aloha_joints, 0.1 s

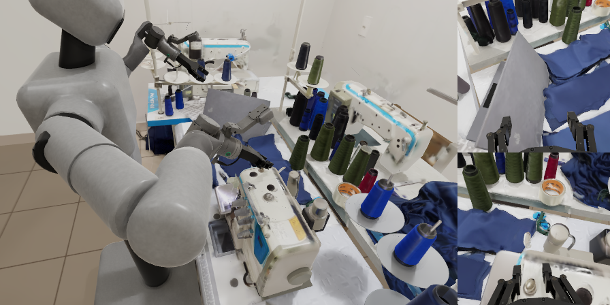R joints -79 123 63 -133 117 7 -61, 446 -132 267, 76 13 -64, 23 -97 8, 27. L joints 24 43 -56 -118 -15 60 -71, 361 425 310, 74 -33 -59, -39 -92 4, 72. Camera 194 -655 786, 19 74 -65, 97 -25 0
[0.415, 0.744, -0.980, -2.062, -0.259, 1.040, -1.234, 1.00, -1.377, 2.149, 1.104, -2.313, 2.033, 0.121, -1.057, 0.37]

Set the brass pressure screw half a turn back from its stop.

[0.415, 0.744, -0.980, -2.062, -0.259, 1.040, -1.234, 1.00, -1.572, 2.191, 1.298, -2.320, 2.059, 0.097, -1.250, 0.29]
